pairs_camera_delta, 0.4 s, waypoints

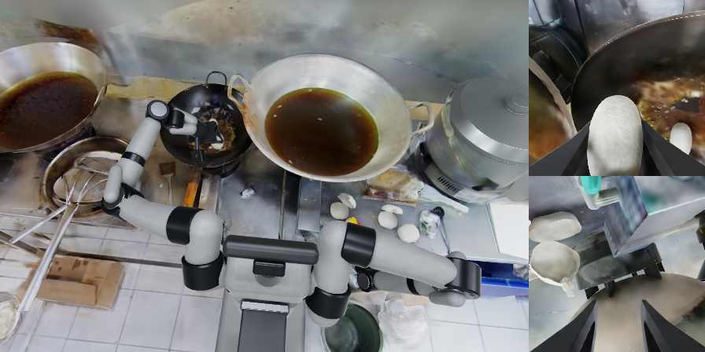R 258 182 1114, -19 -52 84, -94 -16 -31, 34. L -171 -126 1109, 45 26 86, -89 7 44, 34. Camera 1185, 1 -51 -86

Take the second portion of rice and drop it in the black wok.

R: position x=+118 y=+45 z=+25 rotation rx=-5.9 ry=+16.4 rz=+16.0 grip=+1 | L: position x=-79 y=-53 z=+92 rotation rx=+6.1 ry=-20.1 rz=-4.0 grip=-1
